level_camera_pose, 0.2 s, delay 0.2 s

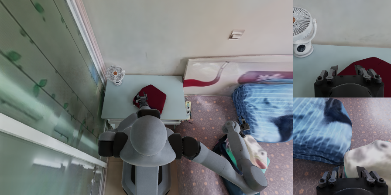R 783 1222 344, 70 71 6, 9 -1 -100, 44. L -48 1241 736, -13 45 88, 99 0 15, 45. Camera 1540, 0 88 48, 100 0 0
R696805336570571506509499400044 L488810434487545588599500515045

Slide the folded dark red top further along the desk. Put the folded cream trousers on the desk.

R700806324571570499499500400045
